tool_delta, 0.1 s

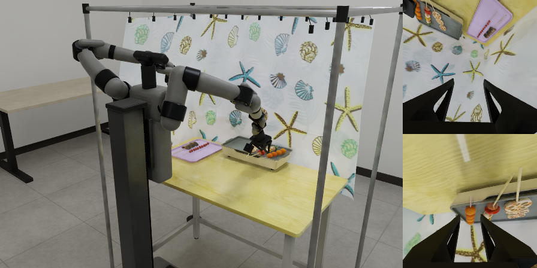R 332 737 1769, 36 89 27, -60 0 80, 41. L -95 393 1812, 38 65 66, -92 23 31, 60. Camera 858, 0 34 94, 100 0 0

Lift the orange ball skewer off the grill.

R500501502499501500501 L500500500500500500501
